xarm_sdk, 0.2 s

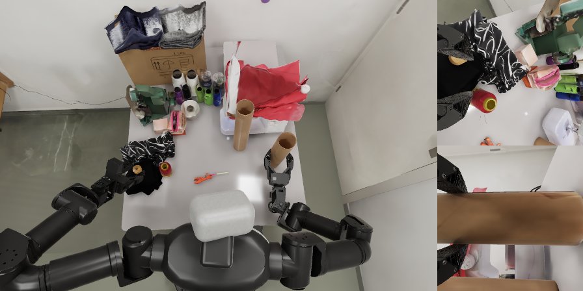R 455 -252 163, 100 0 1, 0 100 0, 72. L 321 377 168, 61 -28 -74, -42 -91 0, 52. Camera 42 -3 1337, 33 2 -94, 7 -100 0
right.set_servo_cartesian([454.8, -252.1, 163.2, 24.6, 89.7, 24.5])
right.set_gripper_position(660)
left.set_servo_cartesian([320.8, 377.1, 167.9, -179.9, -42.3, -24.8])
left.set_gripper_position(480)

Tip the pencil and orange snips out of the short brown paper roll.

right.set_servo_cartesian([454.6, -252.1, 157.5, 35.9, 89.8, 35.9])
right.set_gripper_position(288)
left.set_servo_cartesian([320.7, 377.3, 167.9, -179.9, -42.3, -24.9])
left.set_gripper_position(486)
